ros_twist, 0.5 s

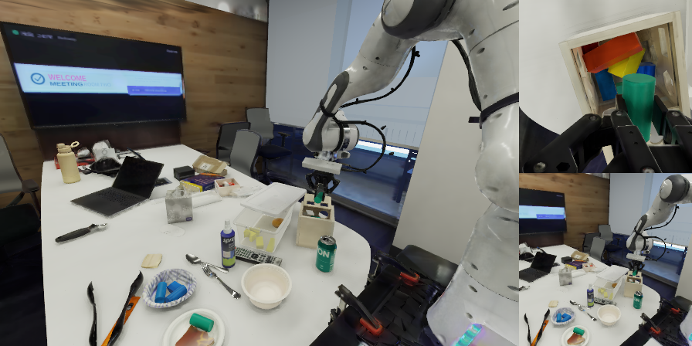R 521 -245 206, 2 0 -100, 94 33 2, 28. Camera 43 505 609, 71 -62 -34, -65 -76 3

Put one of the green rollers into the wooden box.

twist: {linear: {x: 0.001, y: -0.006, z: 0.000}, angular: {x: 0.00, y: 0.00, z: 0.00}}
gripper: {position: 0.000}
